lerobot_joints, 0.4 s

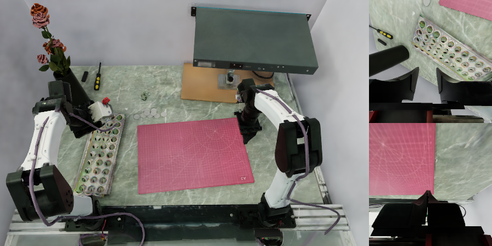R joints 10 103 77 -65 0 5, 282 -255 78, -2 -1 -100, 8 -100 1, 0. L joints 11 80 67 -55 18 77, 310 347 149, 42 -23 -88, -87 -39 -31, 49. Camera -170 6 949, 52 -2 -85, -2 -100 1
{"right_j1.pos": 9.8, "right_j2.pos": 103.2, "right_j3.pos": 76.9, "right_j4.pos": -65.2, "right_j5.pos": 0.2, "right_j6.pos": 4.9, "right_grip.pos": 0, "left_j1.pos": 11.3, "left_j2.pos": 79.9, "left_j3.pos": 67.0, "left_j4.pos": -55.1, "left_j5.pos": 17.8, "left_j6.pos": 77.1, "left_grip.pos": 57}

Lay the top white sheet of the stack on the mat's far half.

{"right_j1.pos": 9.8, "right_j2.pos": 103.2, "right_j3.pos": 76.9, "right_j4.pos": -65.2, "right_j5.pos": 0.2, "right_j6.pos": 4.9, "right_grip.pos": 0, "left_j1.pos": 1.6, "left_j2.pos": 84.8, "left_j3.pos": 65.0, "left_j4.pos": -62.5, "left_j5.pos": 6.7, "left_j6.pos": 86.7, "left_grip.pos": 59}
